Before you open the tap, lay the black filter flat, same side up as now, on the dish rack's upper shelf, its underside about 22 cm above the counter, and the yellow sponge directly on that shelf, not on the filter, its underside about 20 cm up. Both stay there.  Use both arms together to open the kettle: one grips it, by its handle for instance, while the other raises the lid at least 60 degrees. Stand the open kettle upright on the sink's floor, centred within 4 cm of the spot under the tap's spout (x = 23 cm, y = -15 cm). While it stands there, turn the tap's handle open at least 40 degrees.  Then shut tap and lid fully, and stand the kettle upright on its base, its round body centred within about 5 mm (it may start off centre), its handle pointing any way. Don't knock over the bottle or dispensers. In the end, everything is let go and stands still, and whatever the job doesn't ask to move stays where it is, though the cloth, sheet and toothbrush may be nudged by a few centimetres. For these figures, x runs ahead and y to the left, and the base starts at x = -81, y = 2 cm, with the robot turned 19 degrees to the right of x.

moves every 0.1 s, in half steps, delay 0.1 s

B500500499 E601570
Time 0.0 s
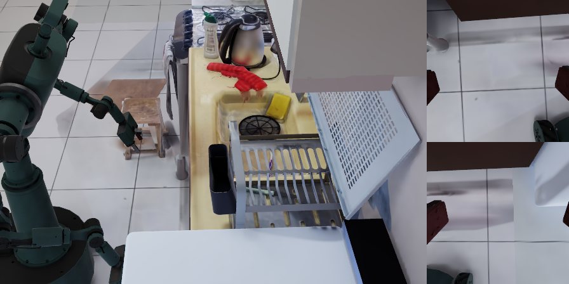C540 R435906533540591502501501400086e335822523 L413910733542591501500501400087e314819737 E502536

R496502498 L498500504 E600570
R494502497 L497500504 E553524
R497500497 E512502
hold
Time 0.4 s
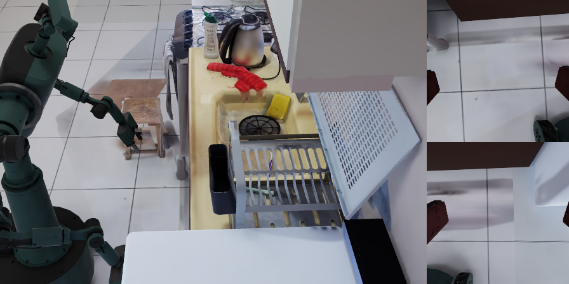C540 R435906533540591502501501400086e335822523 L413910733542591501500501400087e314819737 E520549

hold
R498496493503504499500e492498493
R501480473510510491500e478492471
R503456448517516483500e457480441
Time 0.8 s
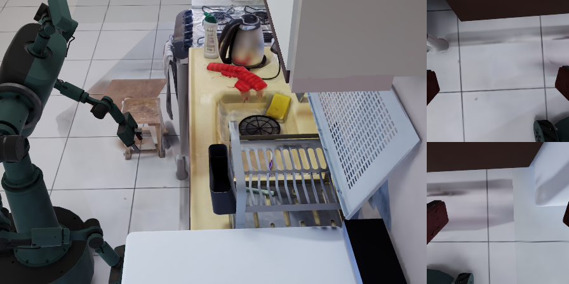C540 R435905532542591503499503400086e333821521 L413910733542591501500501400087e314819737 E520549

R504428429524520474500e443466414
R506392424530520468500e431446393
R506356434538518465500e428426379
R506318458543514462500e432404372
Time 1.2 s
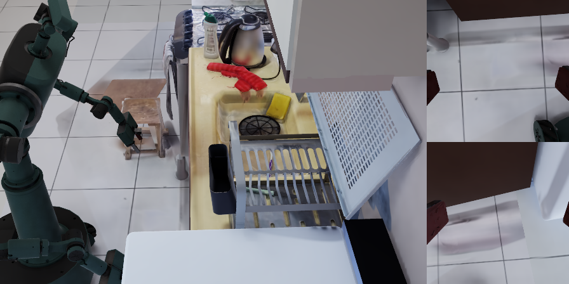C540 R437886518561578513487526404086e322812502 L413910733542591501500501400087e314819737 E520549

R499294491550508467500e442384374
R491280531557500471500e462368379
R481276566563492478500e481360390
R472286588566488487500e502360403
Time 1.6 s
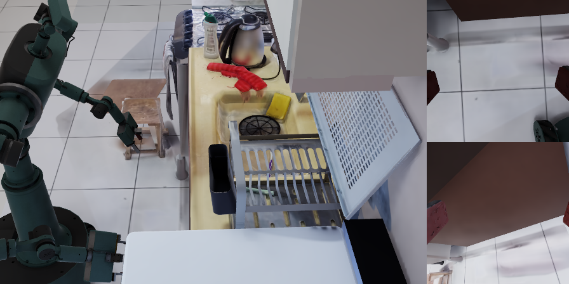C540 R437846518578553533492561421086e311791479 L413909733542591501500501400087e314819737 E520549

R463304599564486499500e519368420
R459330598558484503500e531382437
R461364586551486507500e535406455
R469402563540490512500e532428469
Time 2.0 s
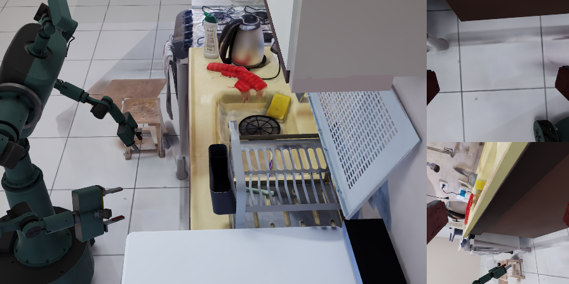C540 R430802539575526560501591459086e313764461 L413909733542591501500501400087e314819737 E520549

R480446538523494508500e521458482
R492482512506498502500e508484494
R499498502
hold
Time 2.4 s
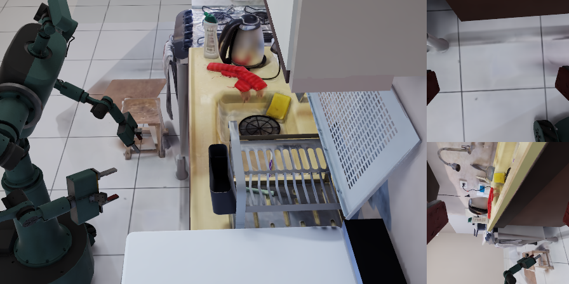C540 R426789547571518568497597477086e318753457 L413909733542591501500501400087e314819737 E520549

hold
hold
Re506490496
R502500501494496500500e516480491
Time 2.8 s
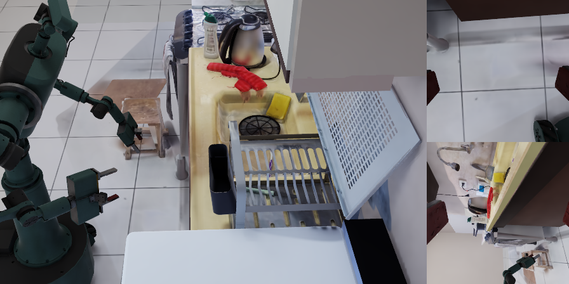C540 R426789547571518568497597477086e318753457 L413909733542591501500501400087e314819737 E520549

R504500499487490502500e524470485
R507498498480486502500e538456482
R511496500473484499500e549444481
R515494501469482498500e560432481
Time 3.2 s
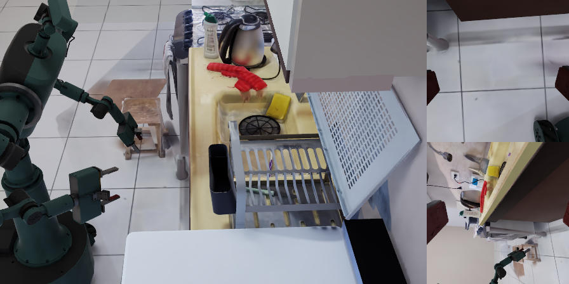C540 R427789547566527571499594466086e325745454 L413909733542591501500501400087e314819737 E520549

R516492501466480499500e569420484
R520488505461478497500e577412491
R524484510457478496500e584410502
R526478517458480498500e587404511
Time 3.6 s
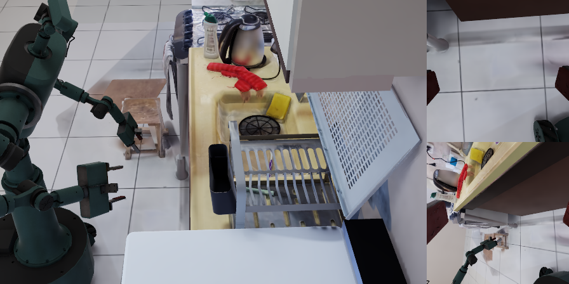C540 R432787547556545569506581442086e340728452 L414910733542591501500501400087e314819737 E520549

R529472527454476492500e593398526
R530466536455478489500e592394538
R527464545458478487500e588398552
R523460555457478483500e583402565
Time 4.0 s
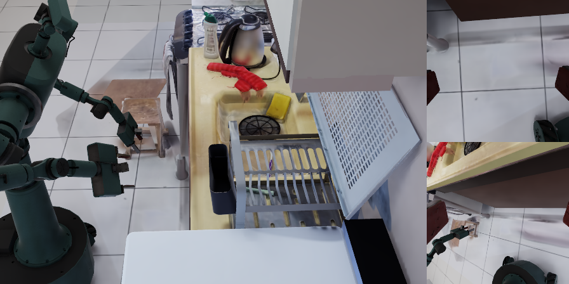C540 R438780553549564559521557421086e359707458 L414910733542591501500501400087e314819737 E520549

R519458568462480482500e579408576
R512460576464478481500e573416582
R503464584468478483500e566424591
R494468589472478482500e556434594
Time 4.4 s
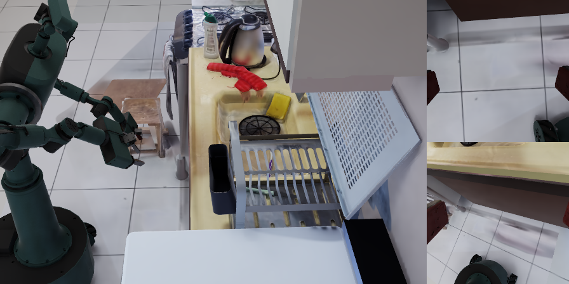C540 R442771567551572547539529413086e375688474 L414910733542591501500501400087e314819737 E520549

R488470591477480481500e549444591
R481478586480482485500e541454590
R474484580484482486500e531462583
R474490569487484489500e524470572
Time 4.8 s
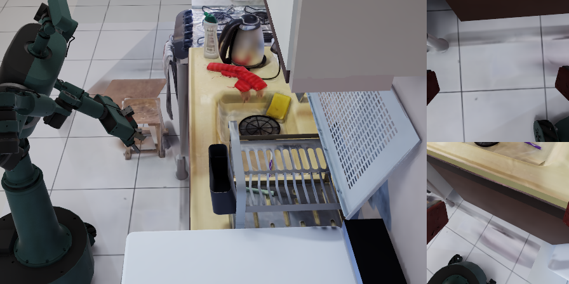C540 R440764585555572542553509416086e384676492 L413910733542591501500501400087e314819737 E520549

R476494557490488492500e518478559
R479498541494490494500e512486544
R485502524495494496500e508492526
R493504508e504498512
